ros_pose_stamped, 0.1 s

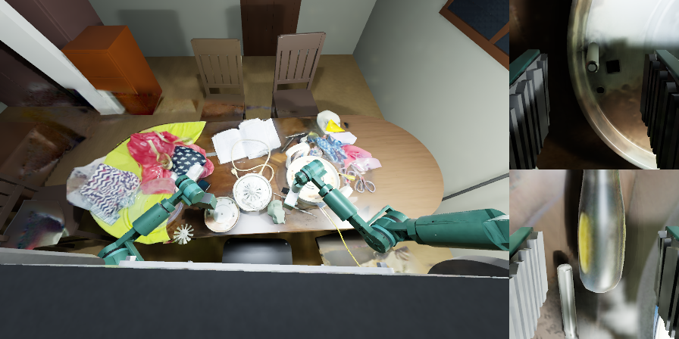R 371 -171 73, 11 -7 -99, 89 -43 13, 38. L 313 262 72, -1 0 -100, -16 -99 0, 34. Base. Camera 62 -3 916, 49 2 -87, 2 -100 -1
right_pose: {position: {x: 0.3706, y: -0.1708, z: 0.0735}, orientation: {x: 0.846, y: 0.529, z: 0.032, w: 0.058}}
right_gripper: {position: 0.0384}
left_pose: {position: {x: 0.3129, y: 0.2621, z: 0.0725}, orientation: {x: 0.997, y: -0.082, z: -0.005, w: 0.001}}
left_gripper: {position: 0.0339}
base: {forward: 0.0000, left: 0.0000, turn_left: 0.000}

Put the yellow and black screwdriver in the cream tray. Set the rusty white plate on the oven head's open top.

right_pose: {position: {x: 0.3706, y: -0.1708, z: 0.0735}, orientation: {x: 0.846, y: 0.529, z: 0.031, w: 0.058}}
right_gripper: {position: 0.0381}
left_pose: {position: {x: 0.3133, y: 0.2623, z: 0.0726}, orientation: {x: 0.997, y: -0.082, z: -0.005, w: 0.001}}
left_gripper: {position: 0.0342}
base: {forward: -0.0002, left: 0.0000, turn_left: 0.000}
